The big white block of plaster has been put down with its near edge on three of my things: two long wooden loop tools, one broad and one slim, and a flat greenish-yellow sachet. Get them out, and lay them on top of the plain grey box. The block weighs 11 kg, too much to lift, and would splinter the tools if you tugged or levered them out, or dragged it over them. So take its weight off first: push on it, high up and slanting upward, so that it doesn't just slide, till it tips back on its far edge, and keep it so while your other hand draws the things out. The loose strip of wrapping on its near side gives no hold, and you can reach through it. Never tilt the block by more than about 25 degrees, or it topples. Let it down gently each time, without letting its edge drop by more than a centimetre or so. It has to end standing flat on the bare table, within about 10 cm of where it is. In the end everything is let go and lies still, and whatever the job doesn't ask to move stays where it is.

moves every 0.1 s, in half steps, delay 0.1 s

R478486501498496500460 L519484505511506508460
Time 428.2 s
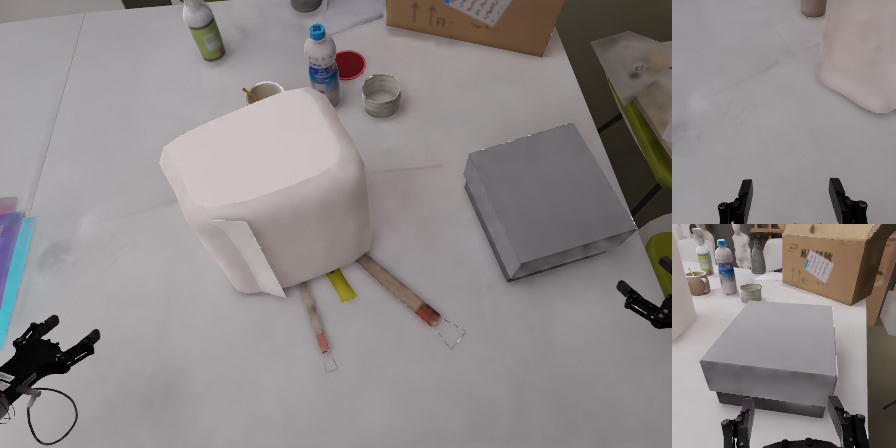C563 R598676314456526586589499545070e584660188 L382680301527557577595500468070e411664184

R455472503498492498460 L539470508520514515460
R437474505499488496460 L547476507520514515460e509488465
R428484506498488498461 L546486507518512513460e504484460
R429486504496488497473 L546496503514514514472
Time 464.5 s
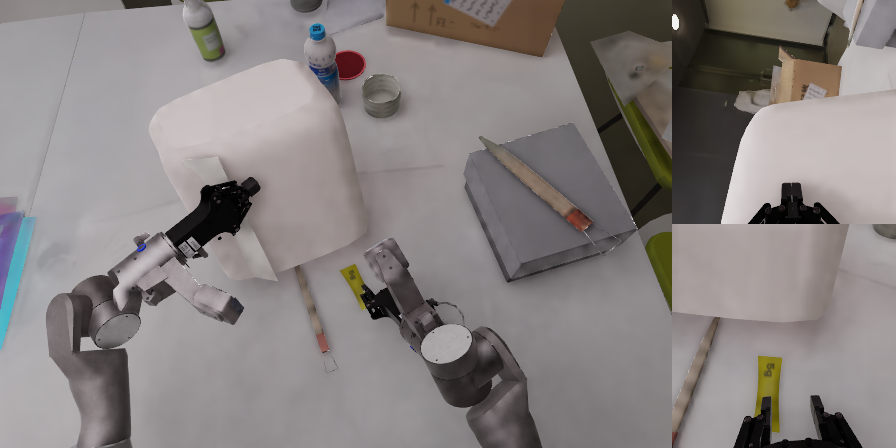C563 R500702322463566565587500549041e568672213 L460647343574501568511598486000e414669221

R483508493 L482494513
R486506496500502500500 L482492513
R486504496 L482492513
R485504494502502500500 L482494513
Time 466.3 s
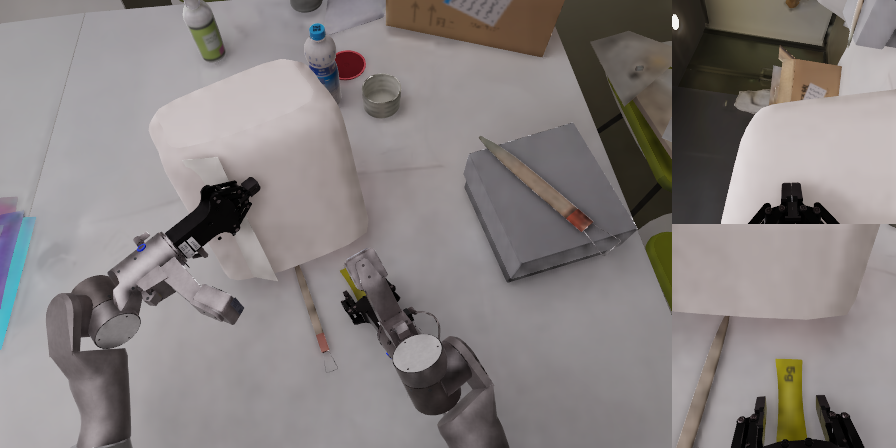C563 R493707322466566567589500546047e561673212 L460647343574501568511598486000e414669221

R494512511 L482492513
R497506508e506500515 L482494513
R499508504e512500514 L482494513
R499510504 L482492513
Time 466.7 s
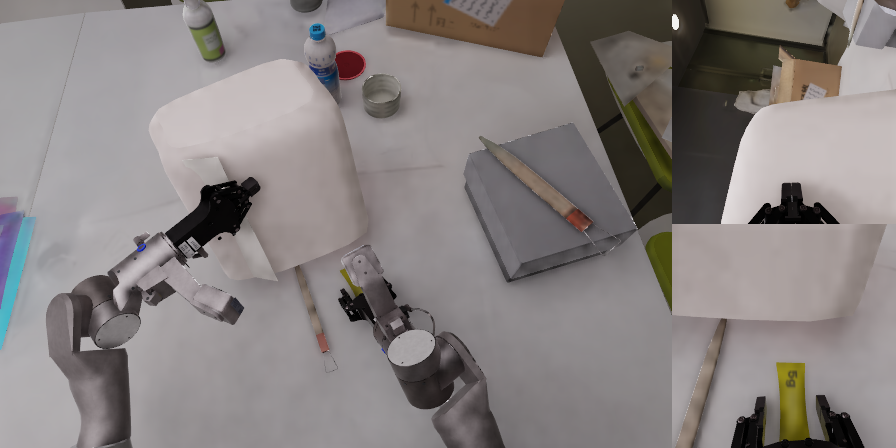C563 R492710324466567566589500545047e560673214 L460647343574501568511598486000e414669221

R500512502 L482492513
R500512502 L482494513
R500508500500502500460 L482494513
R502506498498502500460 L482494513
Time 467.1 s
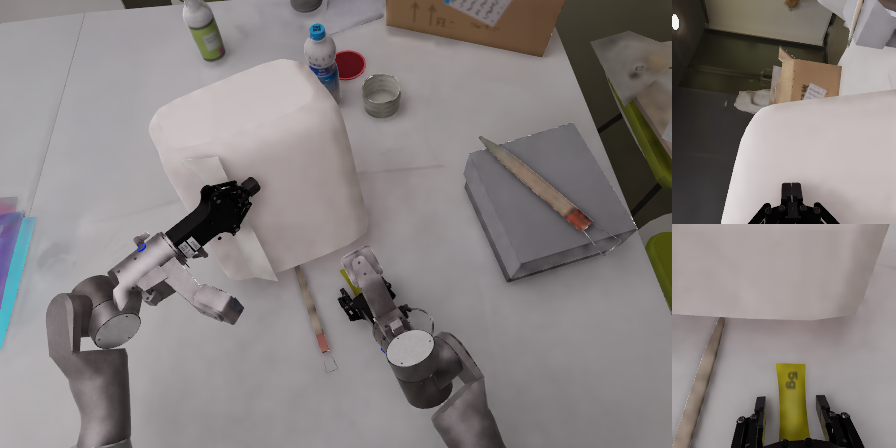C563 R492711325467566567590500545041e561673215 L460647343574501568511598486000e414669221

R501506496498500500466e507500505 L482492513
R501506496498500500471e509500505 L482492513
R501506496498498498472 L482494513
R500506498498498500472 L482494513
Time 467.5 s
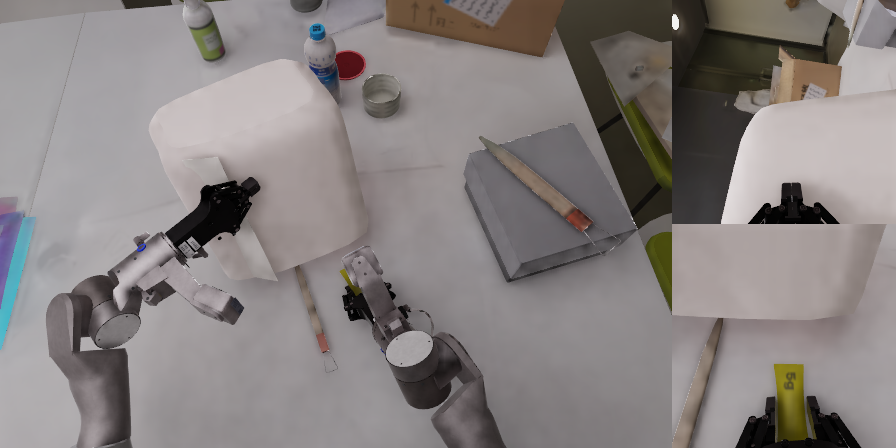C563 R492711325467566567590500544029e562673215 L460647343574501568511598486000e414669221

R500506498 L482492513
R500506498 L482492513
R503506496 L482494513
R503504496 L482494513
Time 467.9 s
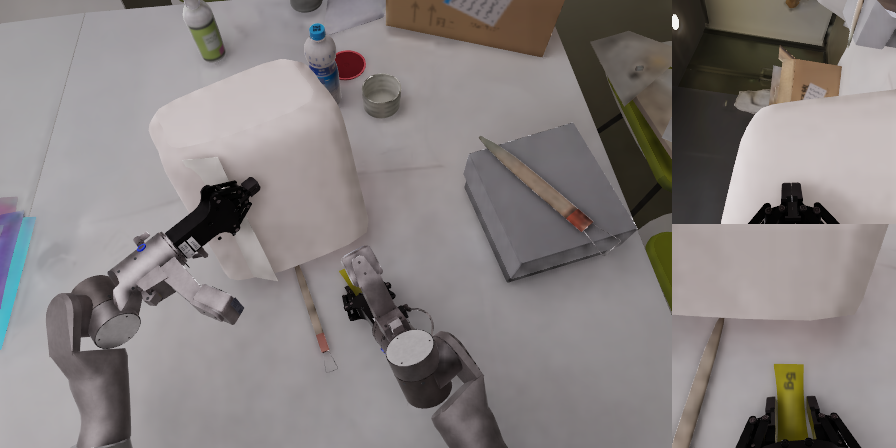C563 R492711325466566567590500544029e562673216 L460647343574501568511598486000e414669221

R502504498 L482492513
R502506498 L482492513
R502504498 L482494513
R500504498 L482494513
R513490492 L482492513
R524474487 L482492513
R547454497 L482494513
R561438509504498501490 L482494513
